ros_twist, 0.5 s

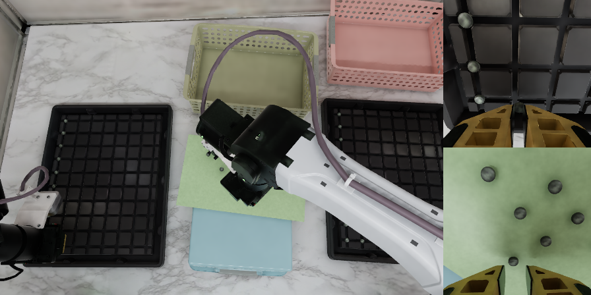R 262 -20 111, -1 0 -100, 68 -73 -1, 18. L 165 382 43, 0 0 -100, -2 -100 0, 7. Camera 145 32 694, 32 0 -95, -3 -100 -1

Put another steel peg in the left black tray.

right_twist: {linear: {x: -0.001, y: 0.002, z: -0.006}, angular: {x: 0.00, y: 0.00, z: 0.00}}
right_gripper: {position: 0.018}
left_twist: {linear: {x: -0.003, y: 0.001, z: -0.005}, angular: {x: 0.00, y: 0.00, z: 0.00}}
left_gripper: {position: 0.003}
